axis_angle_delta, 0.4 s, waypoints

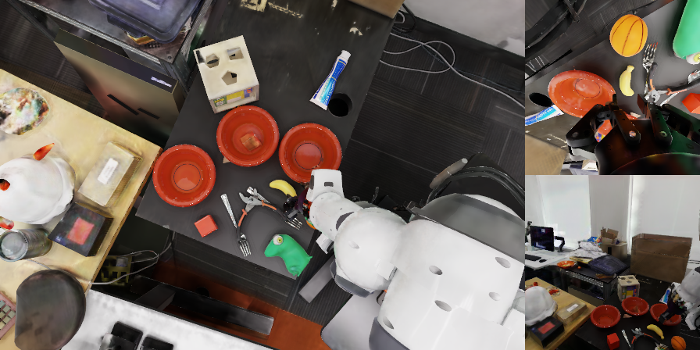R 453 60 99, 32 -5 -94, 12 99 -1, 44. Camera 482 174 1144, 7 -8 -99, -75 -67 1

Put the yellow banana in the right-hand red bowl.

position: 0.7 1.9 -4.1; rotation: -0.48 0.51 -0.71 13.3; gripper: 4.5
